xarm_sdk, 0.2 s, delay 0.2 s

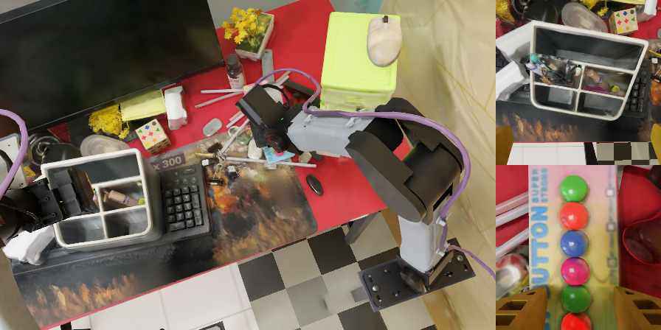R 403 -94 27, 52 -3 -86, -6 -100 0, 42. L 278 298 312, 46 -1 -89, 1 -100 2, 93. Camera 0 3 865, 37 -2 -93, -32 -94 -11
right.set_servo_cartesian([402.7, -93.6, 26.7, 179.7, -31.2, -3.1])
right.set_gripper_position(388)
left.set_servo_cartesian([277.9, 298.0, 312.1, 178.9, -27.4, 1.0])
left.set_gripper_position(850)

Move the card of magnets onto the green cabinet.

right.set_servo_cartesian([401.8, -93.5, 26.8, 179.6, -30.7, -3.1])
right.set_gripper_position(0)
left.set_servo_cartesian([277.9, 297.9, 312.2, 178.9, -27.4, 1.0])
